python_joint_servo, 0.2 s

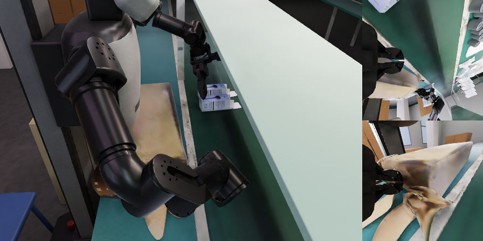R joints -49 -57 79 -102 -83 69 35, 150 -132 67, -57 61 -56, 34 -45 -83, 0. L joints -55 78 -71 -91 75 49 -55, 361 302 149, 1 -78 -62, -47 -55 69, 3. Camera 181 -809 818, 6 81 -58, 100 -7 0
right.servo_j([-0.856, -0.990, 1.379, -1.785, -1.448, 1.208, 0.604])
right.gripper.move(0.000)
left.servo_j([-0.962, 1.367, -1.243, -1.585, 1.303, 0.855, -0.956])
left.gripper.move(0.003)

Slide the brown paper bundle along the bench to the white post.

right.servo_j([-0.852, -0.971, 1.361, -1.802, -1.488, 1.196, 0.615])
right.gripper.move(0.002)
